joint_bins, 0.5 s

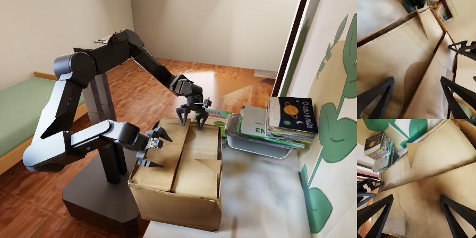R joints -14 50 9 -116 -82 -36 55, 443 -306 242, 66 40 -64, -2 -84 -54, 98. L joints 49 -9 -51 89 70 21 -65, 483 -94 232, 19 -72 -66, -59 -62 51, 98. Camera 682 -800 768, -29 77 -56, 94 35 0

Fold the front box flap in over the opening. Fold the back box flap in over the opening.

127 146 105 109 112 112 146 248 141 111 142 164 138 151 99 252
